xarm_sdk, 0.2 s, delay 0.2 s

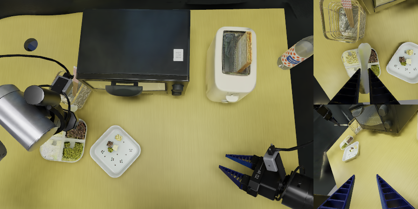R 255 -168 154, 38 82 -42, 63 -56 -53, 47. L 385 320 169, 15 13 -98, -32 -93 -18, 18. Camera 302 3 844, 18 5 -98, 1 -100 -5
right.set_servo_cartesian([255.1, -168.4, 153.7, -128.3, -47.5, 5.4])
right.set_gripper_position(382)
left.set_servo_cartesian([384.5, 320.3, 169.3, -169.8, -5.9, -19.7])
left.set_gripper_position(150)

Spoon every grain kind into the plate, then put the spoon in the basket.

right.set_servo_cartesian([255.3, -168.5, 153.8, -128.4, -47.6, 5.5])
right.set_gripper_position(388)
left.set_servo_cartesian([427.2, 351.0, 169.1, -168.4, -5.3, -18.2])
left.set_gripper_position(0)
